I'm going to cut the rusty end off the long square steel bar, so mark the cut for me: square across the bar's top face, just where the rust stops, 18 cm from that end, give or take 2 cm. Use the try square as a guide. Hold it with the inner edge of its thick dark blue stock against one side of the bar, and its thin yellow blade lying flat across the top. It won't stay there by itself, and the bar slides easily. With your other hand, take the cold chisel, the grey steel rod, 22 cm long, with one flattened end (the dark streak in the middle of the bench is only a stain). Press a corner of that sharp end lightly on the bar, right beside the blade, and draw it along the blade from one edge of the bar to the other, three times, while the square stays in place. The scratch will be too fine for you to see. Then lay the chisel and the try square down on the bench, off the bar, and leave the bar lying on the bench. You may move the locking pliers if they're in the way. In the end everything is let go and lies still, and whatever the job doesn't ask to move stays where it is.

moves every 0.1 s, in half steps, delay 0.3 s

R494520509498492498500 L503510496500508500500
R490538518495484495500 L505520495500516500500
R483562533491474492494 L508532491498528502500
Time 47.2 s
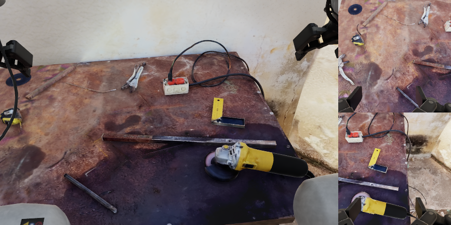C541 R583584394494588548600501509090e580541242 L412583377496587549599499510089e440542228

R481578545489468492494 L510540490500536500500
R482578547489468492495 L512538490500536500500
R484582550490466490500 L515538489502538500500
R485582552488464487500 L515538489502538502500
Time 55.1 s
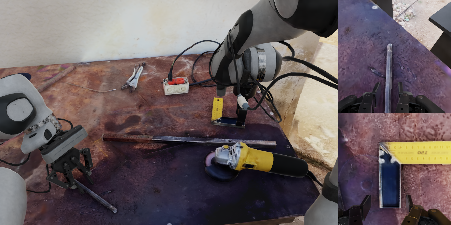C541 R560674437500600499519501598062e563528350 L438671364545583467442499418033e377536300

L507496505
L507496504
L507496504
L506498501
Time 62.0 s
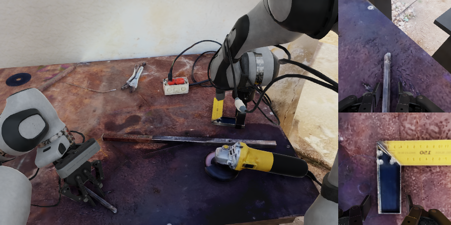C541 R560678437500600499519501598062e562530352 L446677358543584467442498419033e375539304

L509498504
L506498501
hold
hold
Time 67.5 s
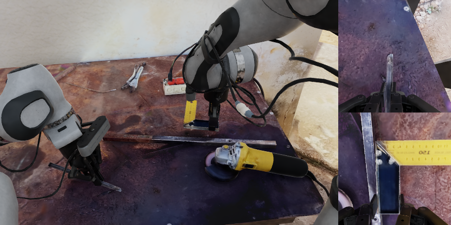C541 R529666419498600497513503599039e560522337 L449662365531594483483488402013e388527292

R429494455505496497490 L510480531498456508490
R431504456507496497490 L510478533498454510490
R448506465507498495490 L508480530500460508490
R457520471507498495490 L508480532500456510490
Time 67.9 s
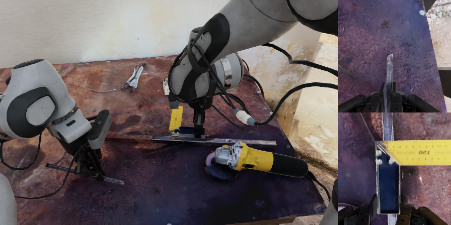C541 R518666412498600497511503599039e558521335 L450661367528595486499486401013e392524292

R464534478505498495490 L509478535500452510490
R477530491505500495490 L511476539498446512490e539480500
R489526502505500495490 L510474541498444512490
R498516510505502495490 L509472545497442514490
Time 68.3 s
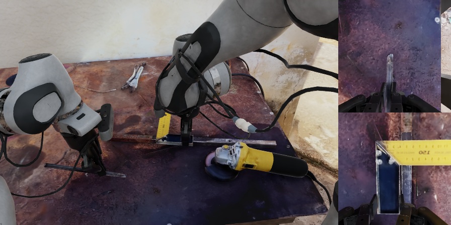C541 R509668405498600498509503600039e555522334 L451659370523597490520485403013e397521292

R501508515505502497490 L509470549499442514490
R501504515505502497490 L508470551499442516490
R501502515 L506472550497442516490
R502502513 L506472550497442516490
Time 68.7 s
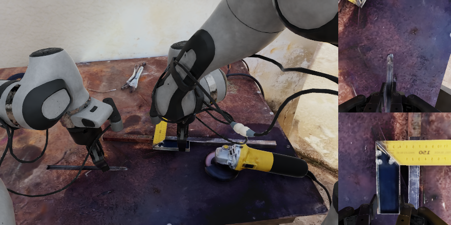C541 R507671404499600497509503600039e554522334 L453657373517598493545486412013e403519292

R500504510 L504472550495444515490
R500504508 L505472548495444515490
R499502506 L505472548495444515490
R497502505 L507474548495444515490
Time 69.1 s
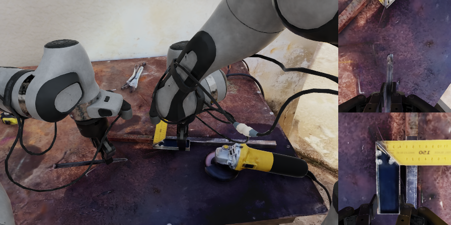C541 R508671405500600499510501600039e554523335 L454654377509600495569490428013e410516294

R497500504 L507476548495442515490
L509476549492444511490
L509478549489446506490
L511478547482448496490
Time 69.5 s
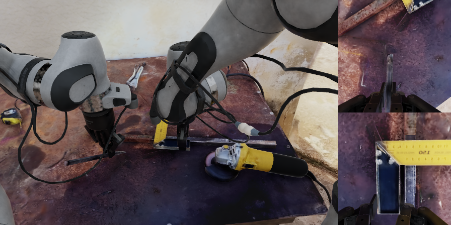C541 R508671406500600500510500600039e554523335 L455652382500600494587497452013e419515298

L513478546478450487490
L515480546475452481490
L515480548474454476490
L514482550475456474490
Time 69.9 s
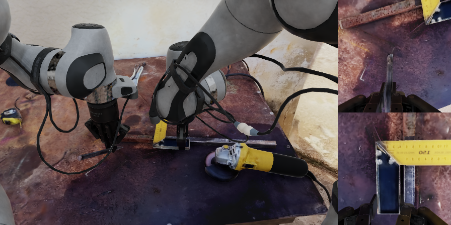C541 R507671406500600500510500600039e554523335 L456652385503599485597493476013e427514304

L514482552476458475490
L514482554476458475490
L514482554476458475490
L513484556476458475490
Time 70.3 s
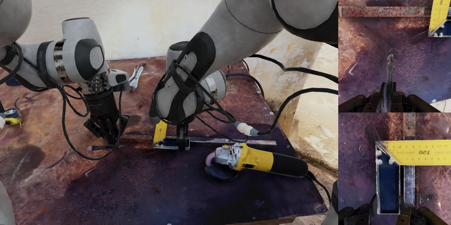C541 R507671406500600500510500600039e554523335 L458651388517595474598482498013e435515310

L511484557478458475490
L511484559479458473490e541534569
L513484560481458474490
L515482558479456471490
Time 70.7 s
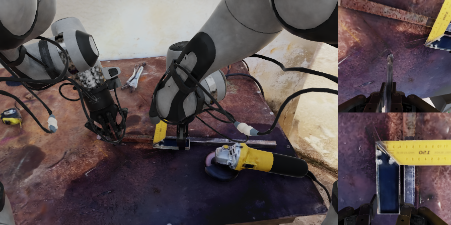C541 R507671406500600500510500600039e554523335 L460651391535587466593473526013e445519319

L515482558479454471490
L517480558479454471490
L518482561479454473490
L518480561479452473490
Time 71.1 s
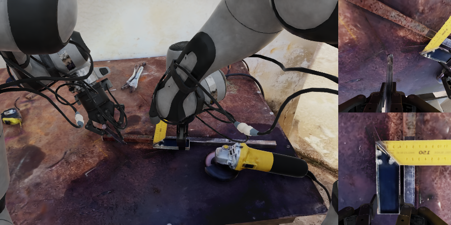C541 R507671406500600500510500600039e554523335 L461652395552578464582468548013e449524328

L518480563479452473490
L516480562479452473490
L514478562479452473490
L514476562479452473490
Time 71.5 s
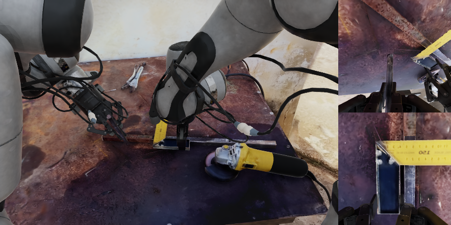C541 R508671406500600499510501600039e554523335 L463653399567567468565468569013e450529336

L512476562479452471490
L512476564479452471490
L510474561483454474490
L505474554488464479490
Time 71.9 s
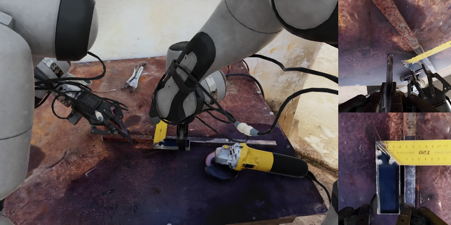C541 R508671406500600499510501600039e554523335 L465654403580555476544473586013e449534342

L504472552490466480490
L506470550490466480490
L504470550492466480490
L503472546492468480490
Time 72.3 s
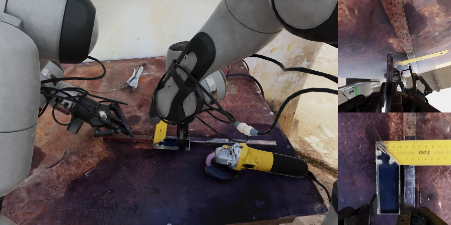C541 R508671406500600499510501600039e554523335 L466655406586547483529479593013e448536345

L502472541493468482490
L501470537497476485490e476492497
L498468532500482488490e479488494
L496466532504486491490
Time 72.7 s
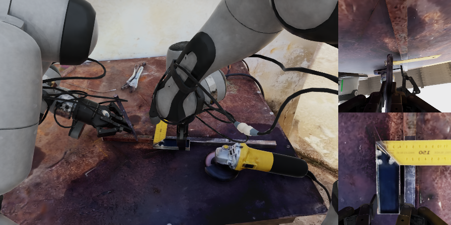C541 R508671406500600499510501600039e554523335 L468655410591541492515486598013e447538348

L495464534508488491490
L496464532507488493490
L498464532507488493490
L497466526507492495490
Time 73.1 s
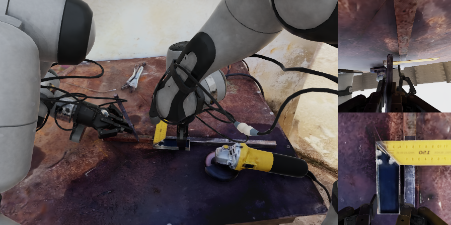C541 R508671406500600499510501600039e554523335 L468655409592539493513488598013e446538348

L497472516505494495490
L498480508
L500490502
hold
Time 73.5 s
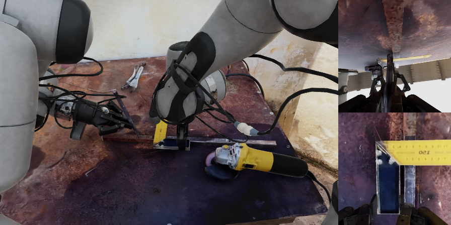C541 R508671406500600499510501600039e554523335 L467652414593537498508485598013e445538347

L503504495
L503504495
L503504496
hold
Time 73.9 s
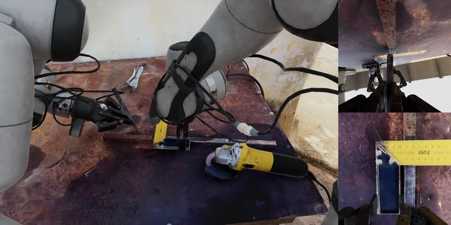C541 R508671406500600499510501600039e554523335 L467650414593536499507484598013e444537347

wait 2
R500502502500500498490 L515508497
R499506504 L525512497
R499510506499500496490 L532514494
R498510508 L532516494
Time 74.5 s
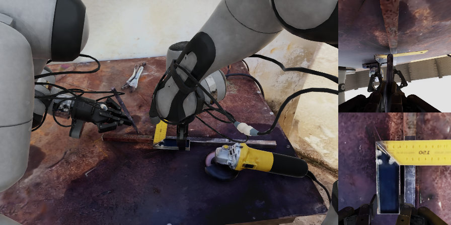C541 R508671406500600499510501600039e553523335 L468651413593536499507485599013e444537347

R498512510 L525518495
R498514510 L519520498503500507490
R500516510 L515518499503500507490
R500516510 L514518501503500505490
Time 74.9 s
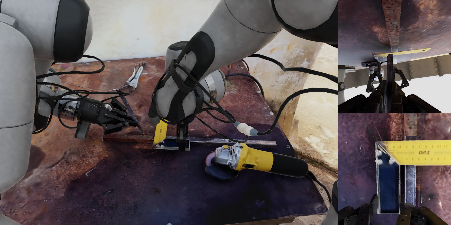C541 R507671406501600499509501600039e553523335 L473651412594534498507485599013e446537347

R500518510 L512516500
R500518512 L506514501
R500520512 L502514500503500505490
R500520512 L498512502503500507490
